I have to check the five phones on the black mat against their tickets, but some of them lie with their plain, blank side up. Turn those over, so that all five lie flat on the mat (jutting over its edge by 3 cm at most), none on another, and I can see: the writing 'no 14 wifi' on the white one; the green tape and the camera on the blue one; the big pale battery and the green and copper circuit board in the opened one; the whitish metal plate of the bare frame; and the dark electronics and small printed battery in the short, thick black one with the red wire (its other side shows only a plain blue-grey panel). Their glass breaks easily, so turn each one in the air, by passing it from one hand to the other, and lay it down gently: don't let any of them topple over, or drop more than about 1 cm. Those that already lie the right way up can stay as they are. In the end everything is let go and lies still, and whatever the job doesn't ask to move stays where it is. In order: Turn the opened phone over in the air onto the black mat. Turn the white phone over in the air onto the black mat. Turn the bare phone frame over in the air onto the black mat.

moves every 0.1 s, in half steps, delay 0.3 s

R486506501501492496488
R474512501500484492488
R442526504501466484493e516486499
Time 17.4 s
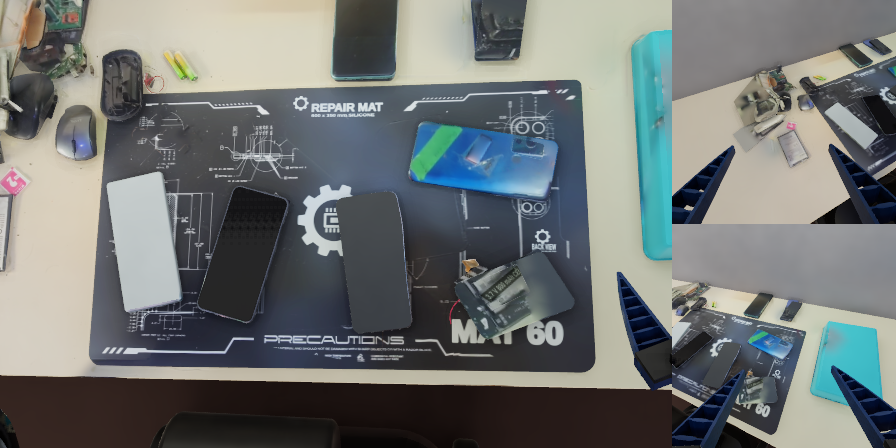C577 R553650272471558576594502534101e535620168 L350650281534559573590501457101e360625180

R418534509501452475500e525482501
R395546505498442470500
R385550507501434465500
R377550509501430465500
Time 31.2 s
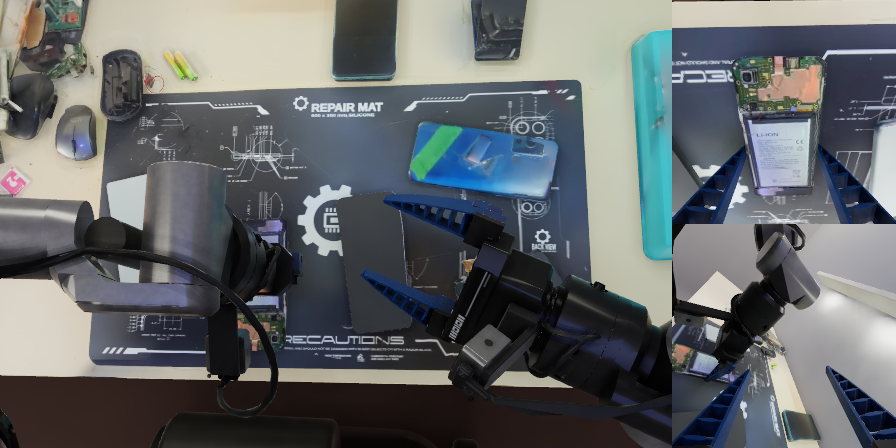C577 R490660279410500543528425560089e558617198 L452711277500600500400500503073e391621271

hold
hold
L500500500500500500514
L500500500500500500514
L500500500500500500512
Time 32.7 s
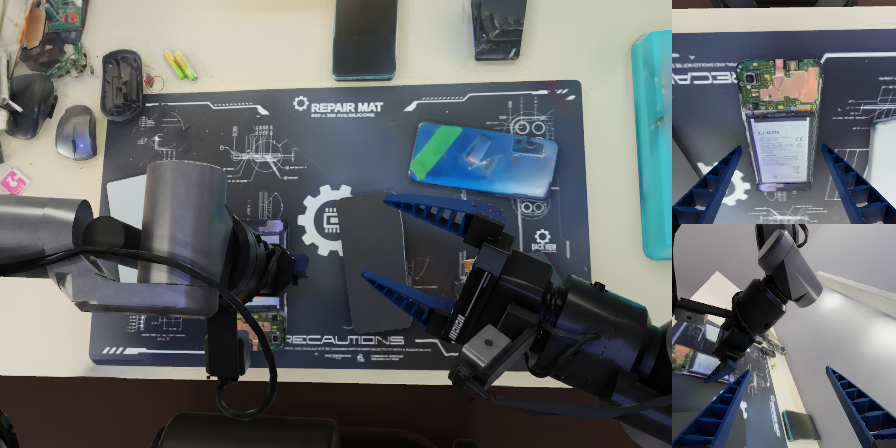C577 R490660279410500543528425560089e558617198 L451707276500600500400500503086e389618273

L401476526502486502500
L385486528502480500500
L381494526500480500500e399454484
L393496524500482500500e414452481
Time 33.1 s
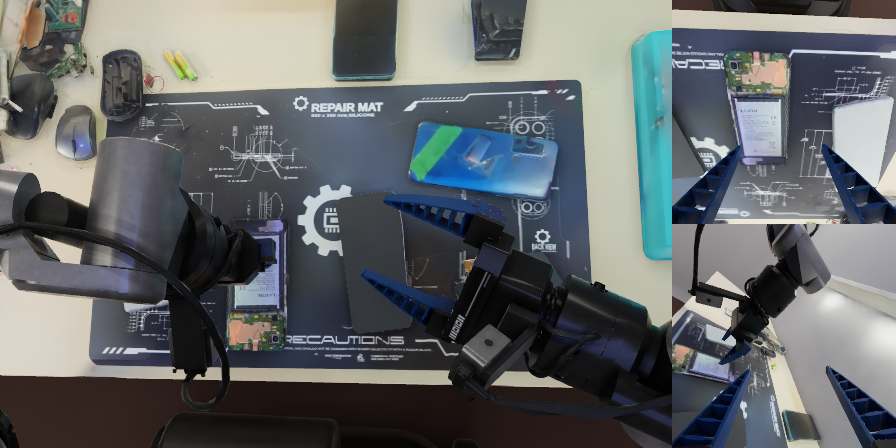C577 R490660279410500543528425560089e558617198 L437699280500600500400500493086e376608276

L422496518500488502500
L449498510500492500500
L480500502
L492500500
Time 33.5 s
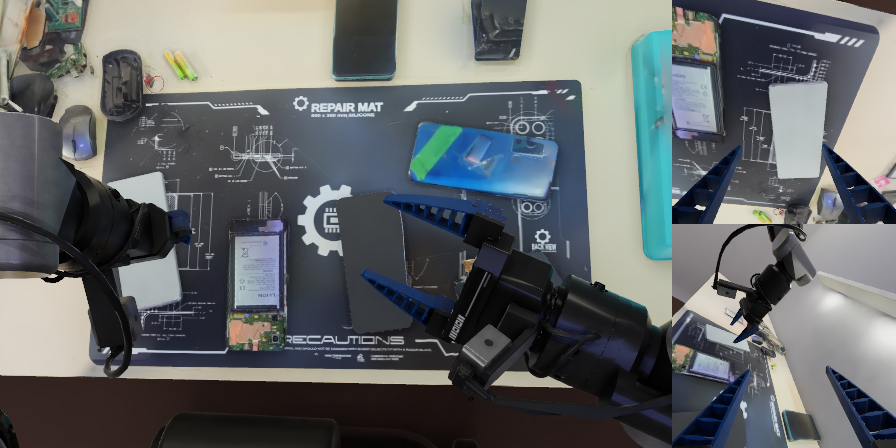C577 R490660279410500543528425560089e558617198 L419698285500600500402500483086e363602273

hold
hold
hold
hold
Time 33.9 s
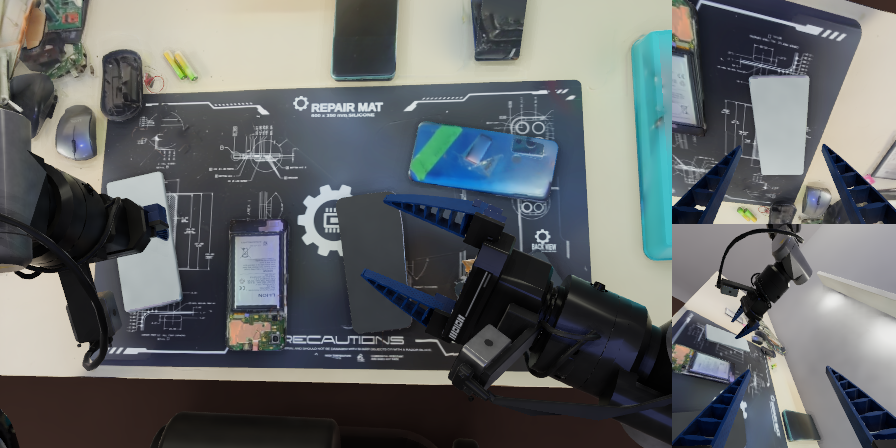C577 R490660279410500543528425560089e558617198 L416698285500600500402500481086e359601272

L500506500
L502514500
L502530500
L502542498
L499544496
L499542496
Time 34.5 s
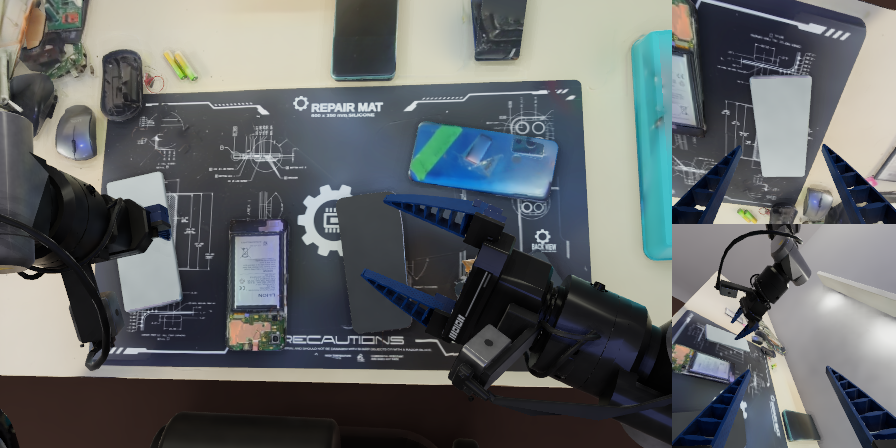C577 R490660279410500543528425560089e558617198 L417701285501600501402501481086e360602271

L500532498
L497522496
L498514498
L500510498
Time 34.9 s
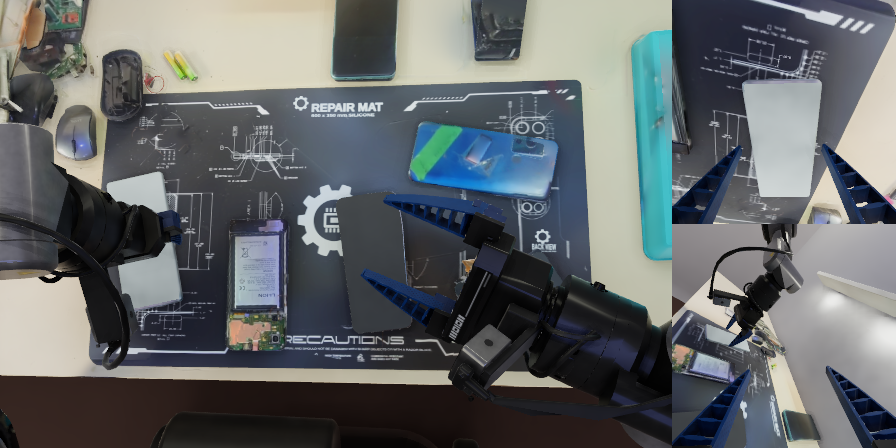C577 R490660279410500543528425560089e558617198 L417709285501600500402501481086e362606271

L500504498
L500502498
hold
hold
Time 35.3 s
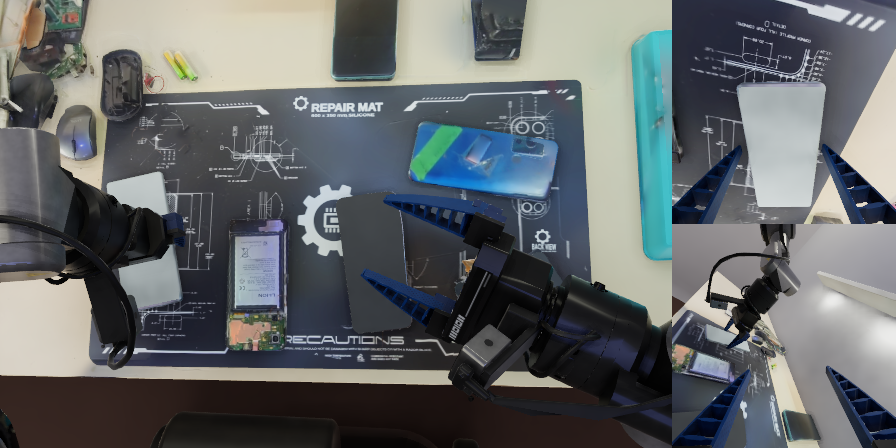C577 R490660279410500543528425560089e558617198 L417710285501600500402501481086e362608270

L498504498500498502460
L500504500500498502460
L500502500498500500460
L500502498498500500460
L498494498500500500460
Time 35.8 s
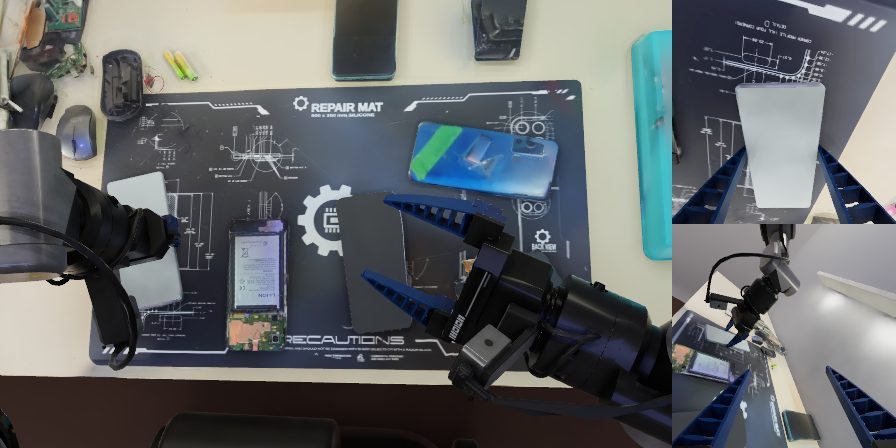C577 R490660279410500543528425560089e558617198 L417710285500600500402500480072e362608270

L498486498500500500460
L500466500
L503448504500498498490
L515436503497494484490
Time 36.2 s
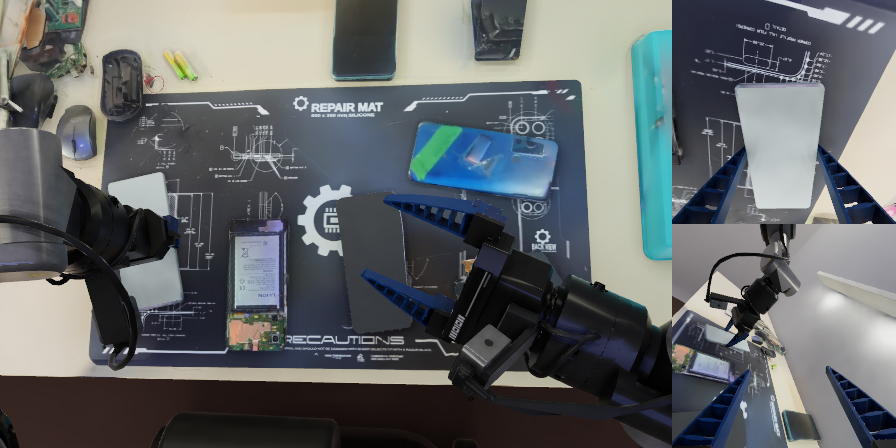C577 R490660279410500543528425560089e558617198 L416709284500600499402500481072e361606270

L522432500494490473490
L536430495489486457490
L545432489483484446490
L545432489482480440490
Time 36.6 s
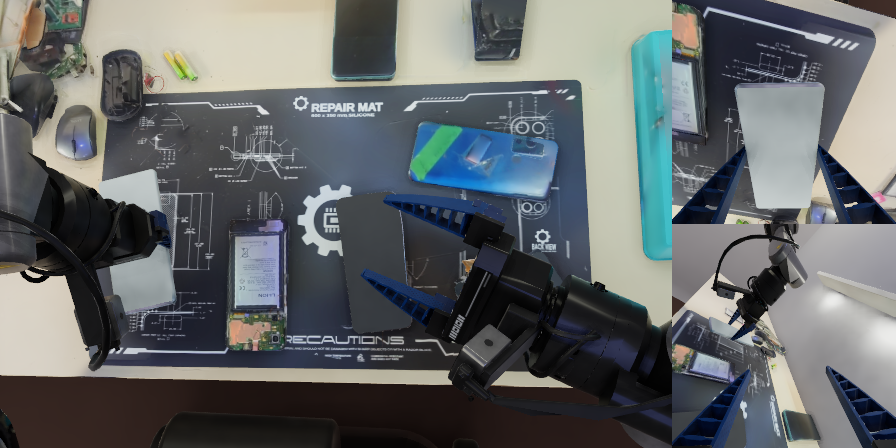C577 R490660279410500543528425560089e558617198 L419698283510599496403509478072e355601268

L544434487481480439490e441498432
L544434485480480441490e451516430
L544436487479476439490
R485498499500494500500 L545436489479476439490
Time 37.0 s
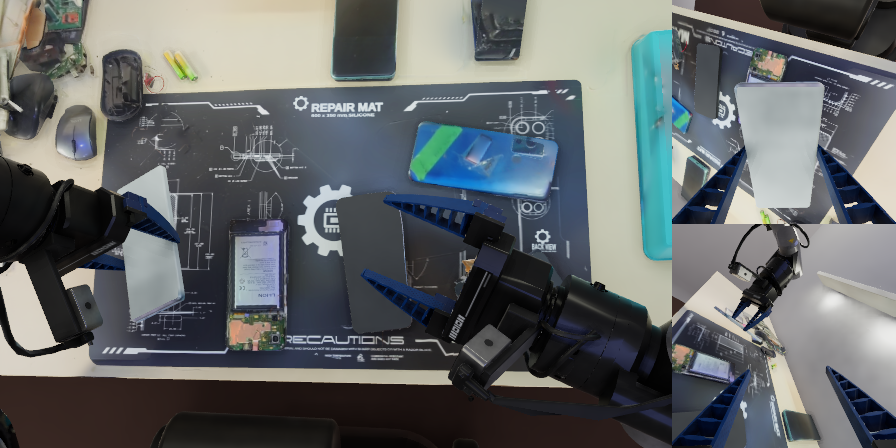C577 R490660279410500543528425560089e558617198 L430684279552584487418545465072e343597258

R469498498498488500500 L542438487478478441490
R434494495496474501500 L546434486477480439490
R407490493495462503500 L546434484477480437490
R395486495496458503500 L542440487478482443490
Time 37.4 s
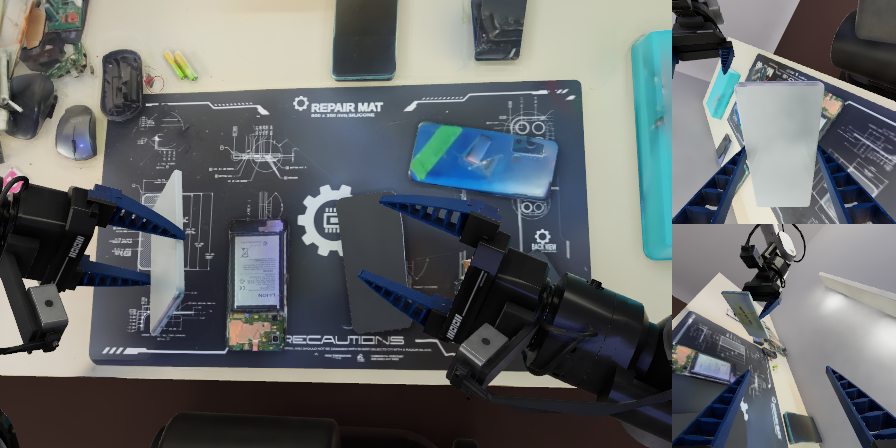C577 R488660279408501540526425561089e558618201 L440669276585551487450568447072e338604245

R395488495496458503500 L538446488481484449490
R422488498498468502500e470530563 L525460493488488464490e530556449
R449492500500480502500e474524540 L515476495491492477490e523538463
R478494502500492502500 L507486503496496489490
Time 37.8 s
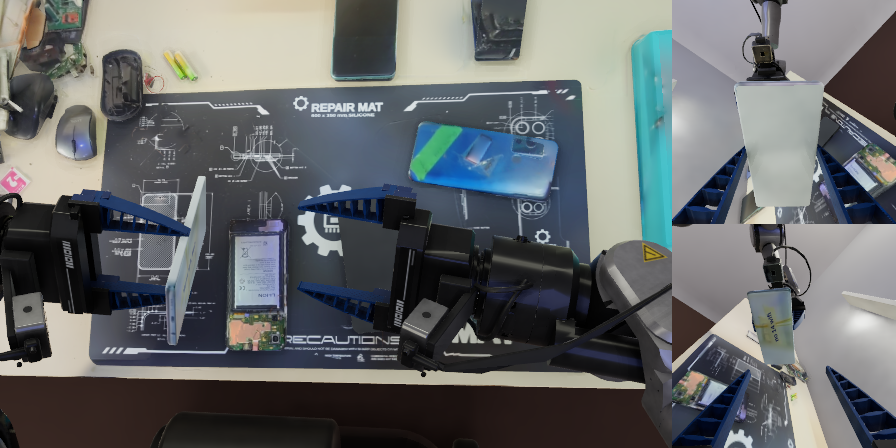C577 R468659276401501512508429570089e556621213 L449657273599510493488573433072e341617233

R492498502 L502494502
L500496502
L500496502
L500496502
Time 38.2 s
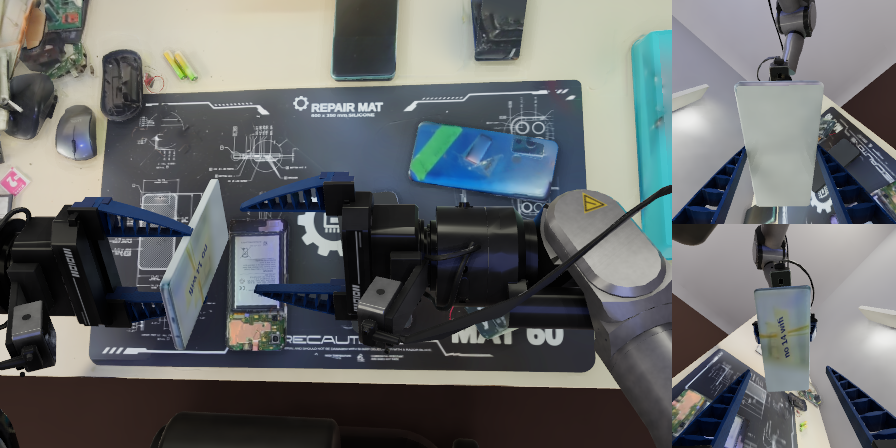C577 R462658277400500503502429570089e553624220 L451654272600500496497571429072e344624227

L500496502
hold
hold
hold
hold
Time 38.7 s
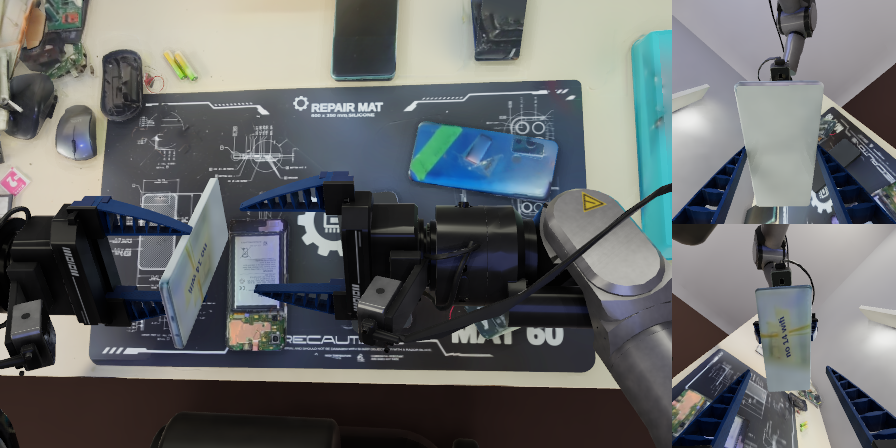C577 R462658276400500503502429571089e552625221 L451654272600500496498571430072e344624227

R492500500
R484500499
R465498501
R453498501
R451496500
R455498501
R471498500
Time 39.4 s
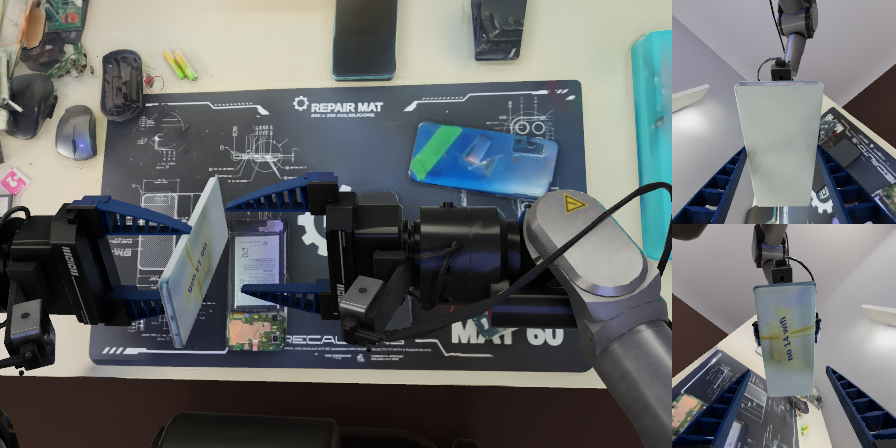C577 R456658277400500503502429571089e551626221 L451654272600500496498571430072e344624228

R484496499
R494498501
R498498500
hold
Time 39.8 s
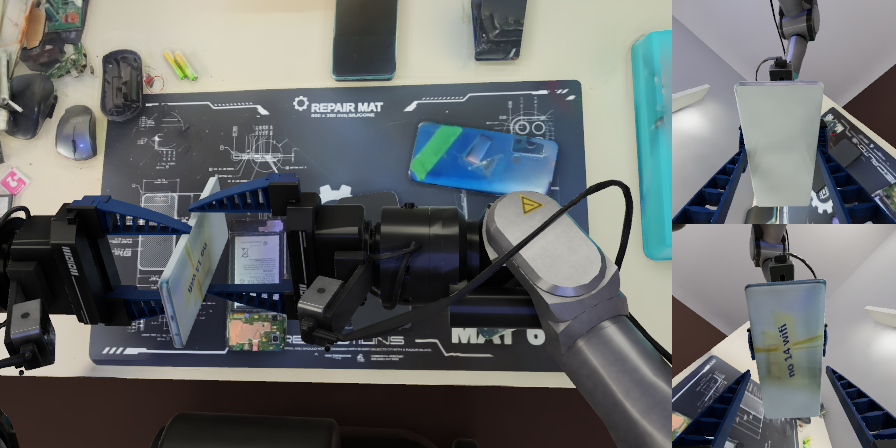C577 R449658277400500503502429571089e548628222 L451654272600500496498571430072e344624228

hold
R498498500500500500460
R498498500500500500460
R500498500500500500460
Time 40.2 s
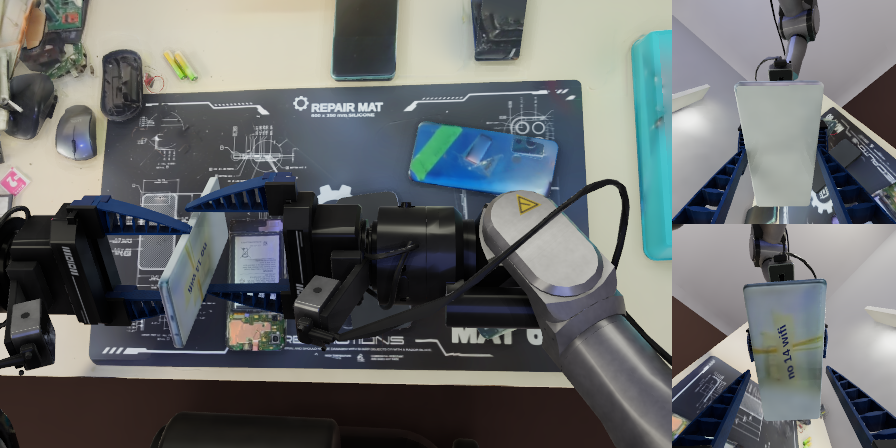C577 R449658277400500503502429571089e548628222 L451654272600500496498571430072e344624228

R500500498500500500460
R500500498500500500460
R500500498500500500460
L500500500500500500516
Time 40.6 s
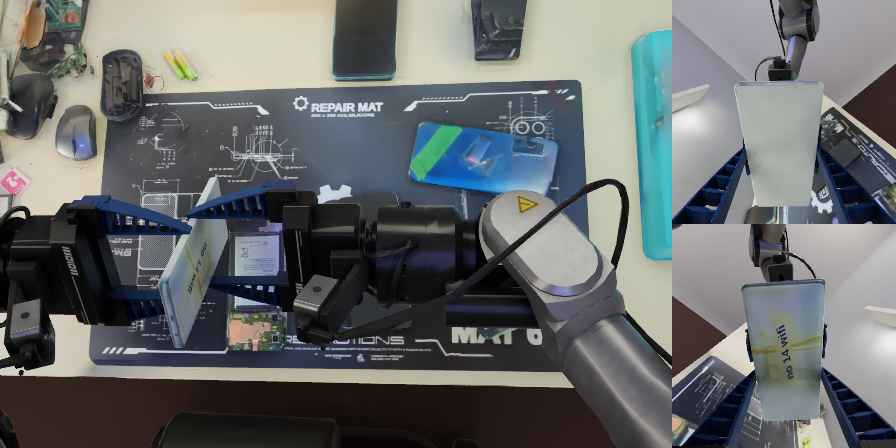C577 R449658277400500503502429571072e548628223 L451654272600500496498571430072e344624228

L500500500500500500516
L500500500500500500513
hold
hold
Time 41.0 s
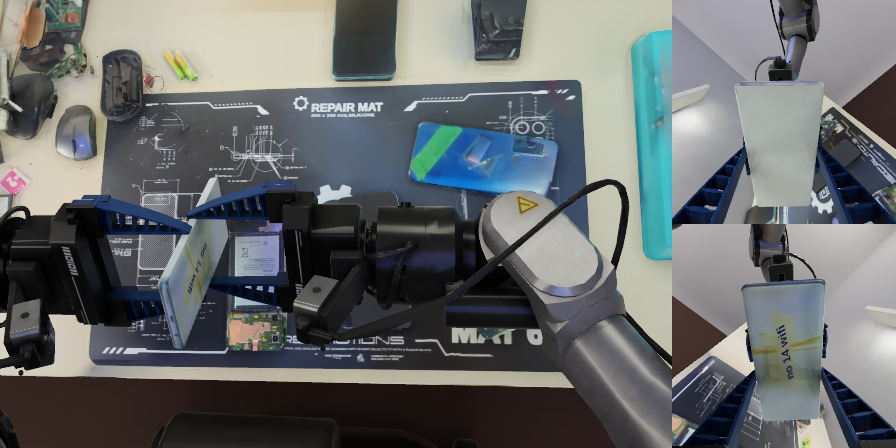C577 R449658277400500503502429571072e548628222 L451653272600499496498571429085e344624228

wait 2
L490500500
L478500500
R504506507499504494490 L445502503495492503500
R505512513495506487490 L422502506491486504500
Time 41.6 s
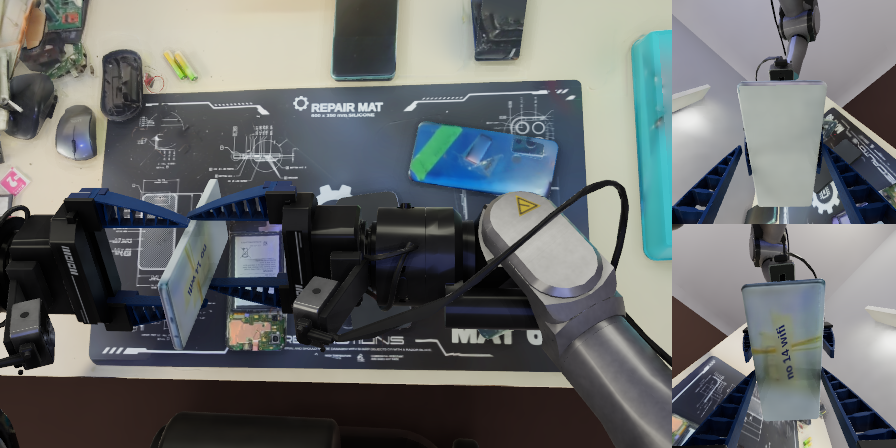C577 R449658277400500503502429571072e549628222 L451653272600499496498571430086e343623227

R511526524489510474490 L407502505484480503500
R515536536484514462490 L403500506480476502500
R521544545480518453490 L427502501482480504500e480470443
R525548550479520447490 L451502500488486502500e489482457
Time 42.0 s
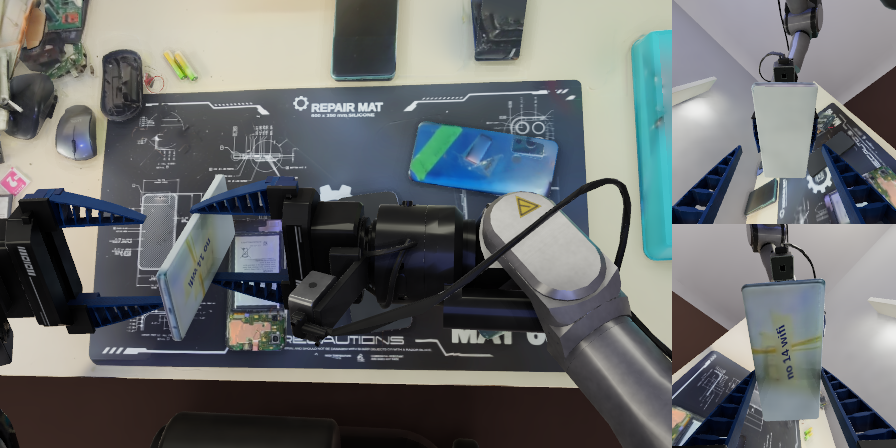C577 R450661280401511508499433574072e552623224 L437653274600501505504566425086e339618221

R522546547481516449490 L477498499496492501500
R512524530491508467490 L492500500
R509520525494504473490
R513522526490508473490e489444564
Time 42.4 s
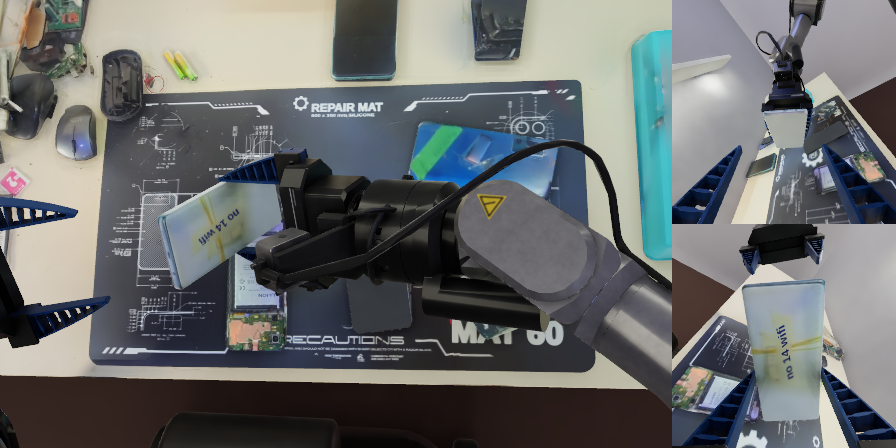C577 R455673289413547517490451586072e558610235 L426653274599503516511559420086e335613213

R512520528494506473490e479444566
R511518533494508473490
R511524534489508467490
R512518536492508471490
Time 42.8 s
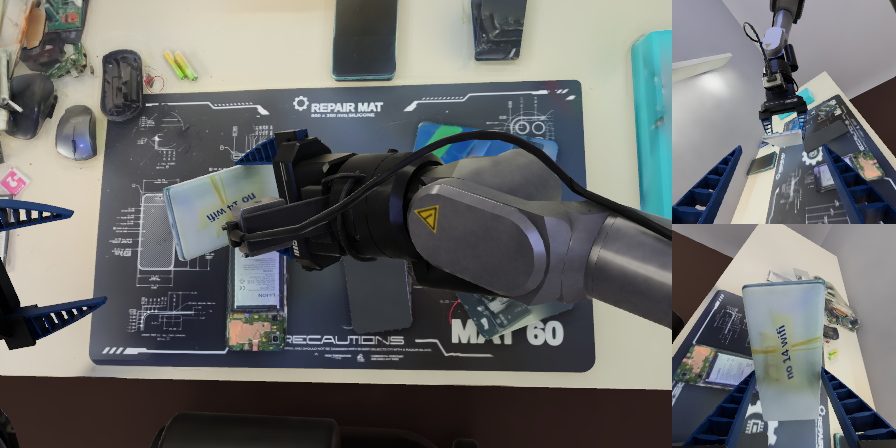C577 R458678294425564518488460591072e557598250 L426653274599503516511560420086e335612212

R516528548490512463490
R523544554482520451490e430512557
R518540566481520447490e403516567
R516538566481520447490
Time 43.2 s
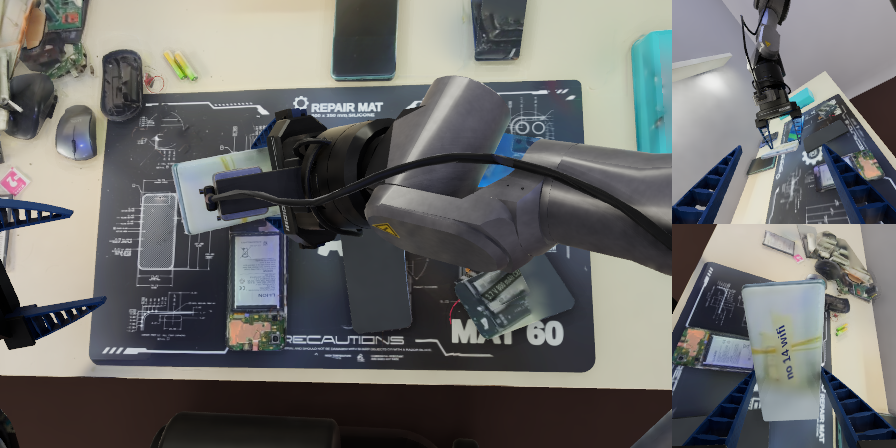C577 R462685299445582515487474596072e547593262 L425653274599503516511560420086e335612212

R515542562482520451490
R514546556483518457490
R512554540489514467490
R508556529493510477490
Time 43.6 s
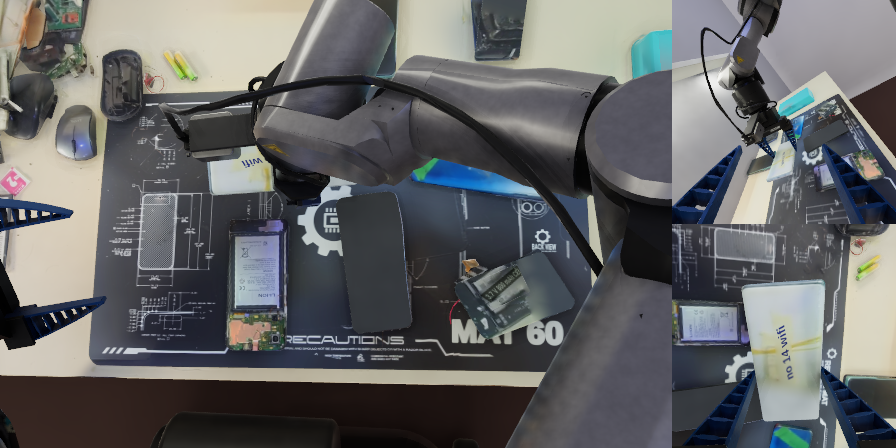C577 R467696312486599504496495600072e525597273 L425653274599503516511560420086e335612212

R507552513496504489490
R505546505
R507534503
R504522501
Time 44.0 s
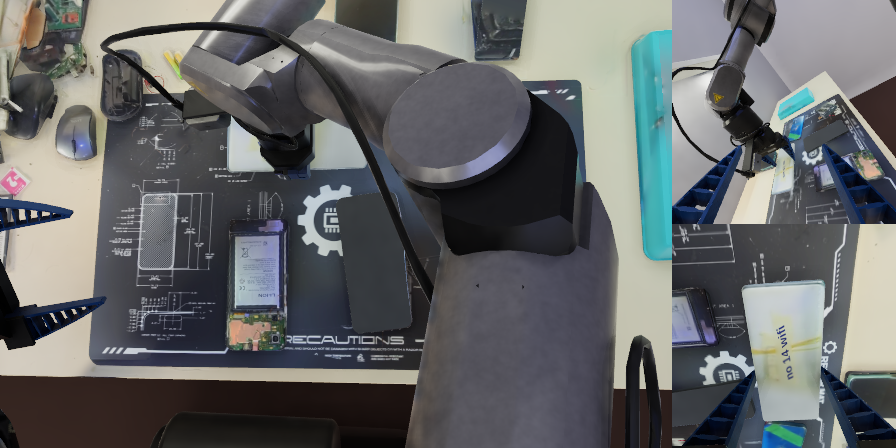C577 R468705316499600500501500600072e508602276 L425653274599503516511560420086e335612212

R501512504
R503508504
R503504504
R502502502
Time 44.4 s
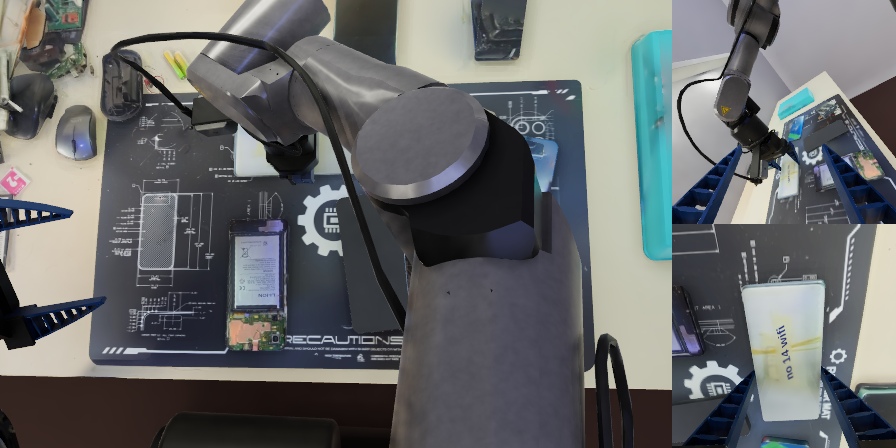C577 R468710316500600499501501600072e505605274 L425653274599503516511560420086e335612212

R502502502
R502502502
R502502502
R502502502
R502502502
R504502501
R504502501500502500517
R502502502500502500517
R502502502500502500514
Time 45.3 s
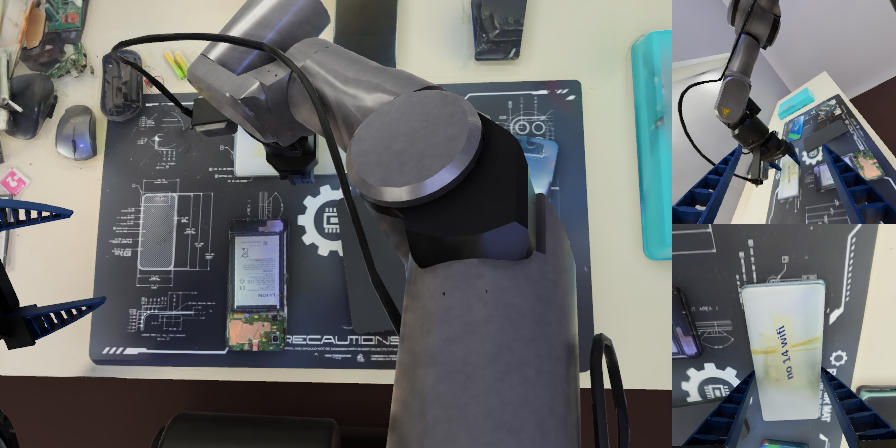C577 R468711316499600500501500600072e504606274 L425653274599503516511560420086e335612212

R500500500
R500500500
hold
hold
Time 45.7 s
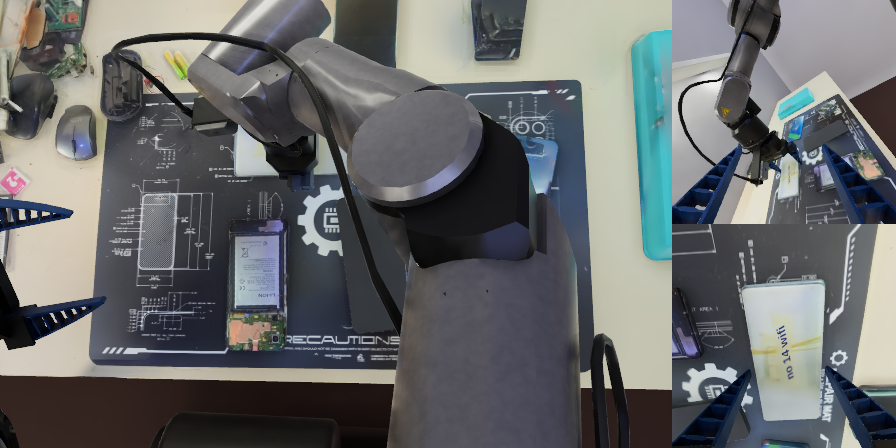C577 R468711316499600500502500600088e504606274 L425653274599503516511560420086e335612212

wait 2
R502492502
R502486502
R500470502500498500500
R500456500
